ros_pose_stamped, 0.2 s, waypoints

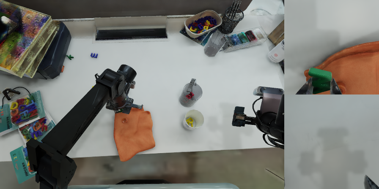R 298 -360 168, 49 -9 -87, -19 -98 0, 88. L 378 78 54, -2 -1 -100, -32 -95 1, 21. Camera 158 11 755, 37 -3 -93, -6 -100 0
right_pose: {position: {x: 0.2979, y: -0.3595, z: 0.1676}, orientation: {x: 0.962, y: -0.094, z: 0.256, w: 0.024}}
right_gripper: {position: 0.0875}
left_pose: {position: {x: 0.3778, y: 0.0776, z: 0.0537}, orientation: {x: 0.987, y: -0.160, z: -0.010, w: 0.005}}
left_gripper: {position: 0.0210}

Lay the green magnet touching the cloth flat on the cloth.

right_pose: {position: {x: 0.2978, y: -0.3596, z: 0.1676}, orientation: {x: 0.962, y: -0.094, z: 0.256, w: 0.024}}
right_gripper: {position: 0.0873}
left_pose: {position: {x: 0.3630, y: 0.0547, z: 0.0560}, orientation: {x: 0.985, y: -0.173, z: -0.006, w: 0.004}}
left_gripper: {position: 0.0149}
